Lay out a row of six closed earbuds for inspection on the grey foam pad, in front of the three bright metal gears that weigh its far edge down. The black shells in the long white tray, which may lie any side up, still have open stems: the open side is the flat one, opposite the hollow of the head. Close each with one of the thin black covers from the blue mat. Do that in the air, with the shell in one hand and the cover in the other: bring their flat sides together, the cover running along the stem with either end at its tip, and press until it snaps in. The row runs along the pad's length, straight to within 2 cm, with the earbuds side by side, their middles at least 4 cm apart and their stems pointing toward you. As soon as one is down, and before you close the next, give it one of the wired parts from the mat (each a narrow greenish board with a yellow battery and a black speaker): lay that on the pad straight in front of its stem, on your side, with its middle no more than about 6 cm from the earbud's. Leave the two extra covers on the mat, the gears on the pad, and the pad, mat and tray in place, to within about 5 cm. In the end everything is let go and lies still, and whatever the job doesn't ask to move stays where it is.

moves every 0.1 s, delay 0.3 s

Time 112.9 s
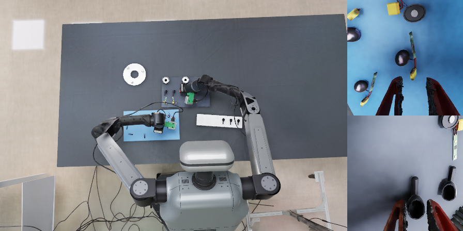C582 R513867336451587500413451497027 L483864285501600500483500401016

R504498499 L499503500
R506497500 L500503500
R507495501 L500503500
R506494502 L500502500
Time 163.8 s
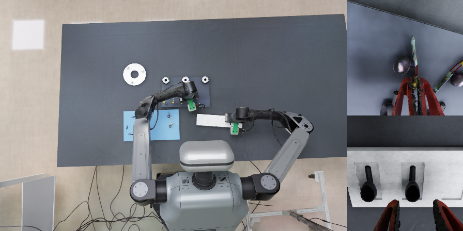C582 R587862293500600501400499506028 L523867325500600500404500474004

R499501498
hold
hold
hold
hold
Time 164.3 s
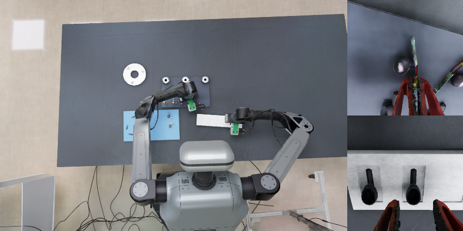C582 R587863293499600501400499506028 L523867325500600500404500474004

L500500500500501500518
L500500500500501500518
L500500500500500500512
hold
L500498500
L500497500
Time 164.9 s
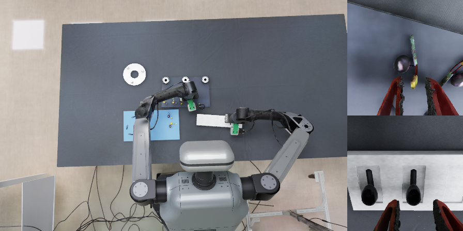C582 R587863293499600501400499506028 L523867325500600500403500474020

L500492500
L500488501
L500484502
L499483502
L499483502
L497483502
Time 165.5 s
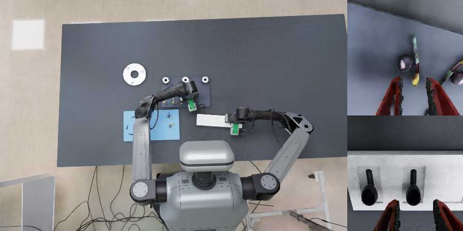C582 R587863293499600501400499506028 L524863325500600500403500474020

L496483502
L496483503
L497483503
L497483502
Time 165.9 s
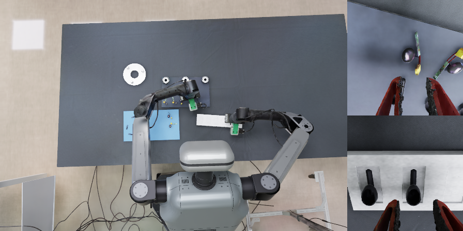C582 R587863293499600501400499506028 L525859325500600500403500475020

L497483502
L497483502
L497488502
L497494502
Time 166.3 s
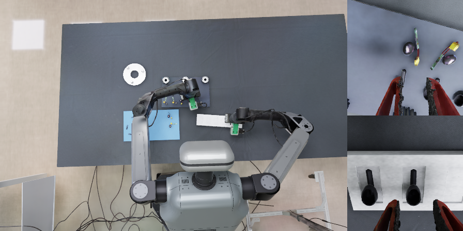C582 R587863293499600501400499506028 L525853325500600500403500475020

L497497501
L497497501
L497498501
L497498501
